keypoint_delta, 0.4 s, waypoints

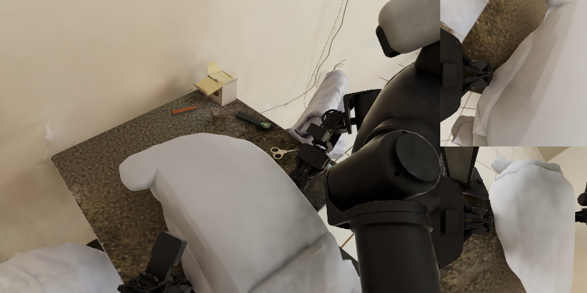R 202 704 501, -53 67 -52, -69 1 72, 0. L -81 699 253, 25 82 51, 89 1 -45, 0. Camera 746, 0 70 71, 100 0 0

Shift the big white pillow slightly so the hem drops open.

R499497495501497499500497498 L505501502507498497499498502
